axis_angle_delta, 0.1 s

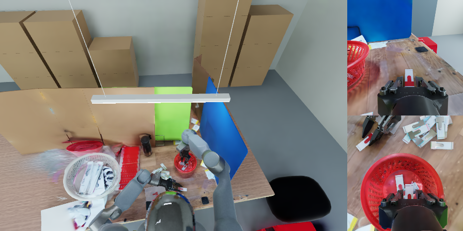R 595 -66 27, -15 6 -99, 70 71 -6, 31. L 399 -47 8, -7 -88 -48, -100 9 -1, 32. Camera -73 -11 1296, 68 3 -73, 4 -100 0

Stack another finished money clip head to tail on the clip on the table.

right position: -0.1 0.1 -0.2; rotation: 0.58 0.80 0.17 0.1; gripper: 3.1
left position: 0.0 0.0 0.0; gripper: 3.4
